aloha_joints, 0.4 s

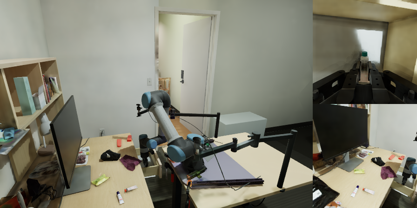R joints -250 -41 125 -162 -86 108, 277 -326 -183, -1 23 -97, -2 97 23, 12. Camera 556 931 813, -27 -91 -30, -96 29 0
[-4.367, -0.714, 2.189, -2.824, -1.509, 1.892, 0.15]

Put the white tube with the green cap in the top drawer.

[-4.367, -0.713, 2.187, -2.816, -1.509, 1.897, 0.03]
